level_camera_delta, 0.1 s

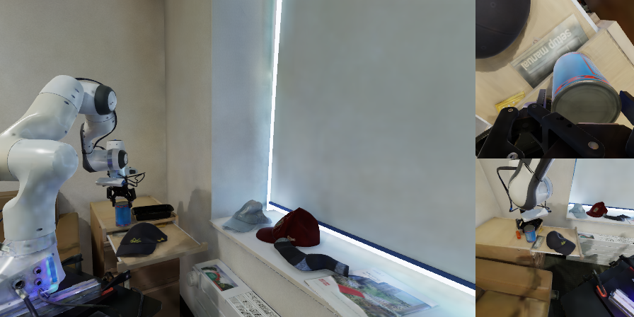R -582 427 1411, 2 99 10, -98 0 21, 85. Camera 516, 0 11 99, 100 -2 0

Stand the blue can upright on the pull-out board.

R501509508504500499501
